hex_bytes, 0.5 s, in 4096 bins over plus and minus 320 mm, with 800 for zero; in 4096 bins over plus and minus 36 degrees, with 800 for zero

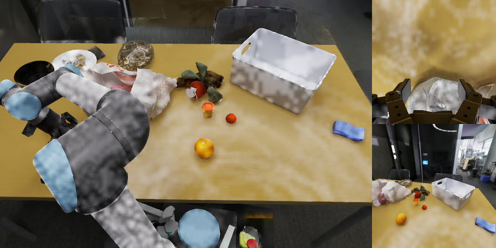R -409 782 541, 50 86 -3, 6 1 100, 65. Camera 852, 0 78 62, 100 1 0

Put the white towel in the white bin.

7FD8028017FD807802B69
